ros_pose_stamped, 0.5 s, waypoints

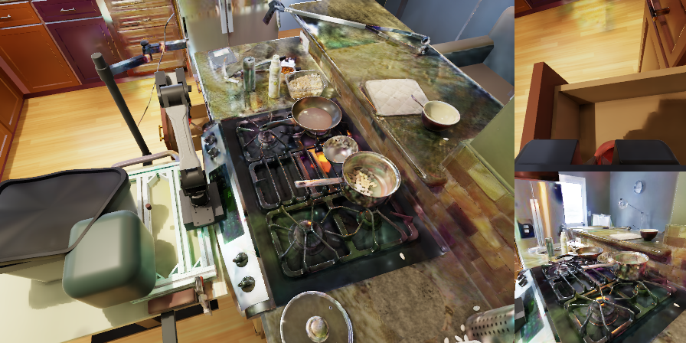R -24 524 -79, -12 69 -72, 97 -6 -22, 5. Camera 60 -525 865, 16 56 -81, 96 -28 0
pose: {position: {x: -0.0236, y: 0.5236, z: -0.0791}, orientation: {x: -0.704, y: -0.603, z: -0.191, w: 0.323}}
gripper: {position: 0.0047}

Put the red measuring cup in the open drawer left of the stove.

pose: {position: {x: -0.0176, y: 0.5563, z: -0.1213}, orientation: {x: -0.728, y: -0.550, z: -0.227, w: 0.340}}
gripper: {position: 0.0000}
